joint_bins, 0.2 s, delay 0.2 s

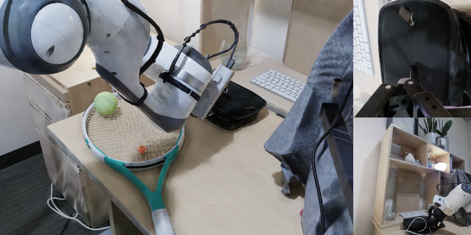R joints -4 66 -8 -67 -78 174 2, 864 -83 48, 68 -27 -68, -63 25 -74, 52. Camera 37 -460 604, 70 45 -55, 54 -84 0

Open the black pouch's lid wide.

121 122 140 128 140 121 106 151
